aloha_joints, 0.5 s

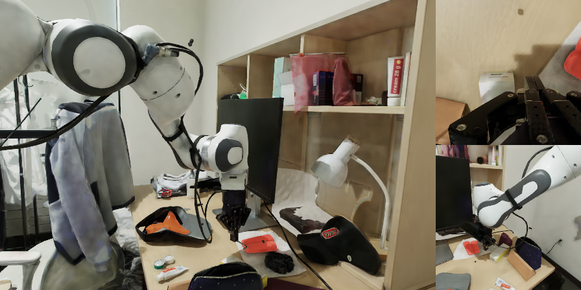R joints -5 48 18 -87 -21 132 106, 698 108 80, 1 -5 -100, 99 12 0, 3. Camera 234 -495 472, 54 83 -14, 84 -55 2
[-0.092, 0.830, 0.318, -1.522, -0.374, 2.307, 1.849, 0.04]

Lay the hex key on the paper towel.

[-0.071, 1.009, 0.270, -1.259, -0.344, 2.223, 1.945, 0.00]
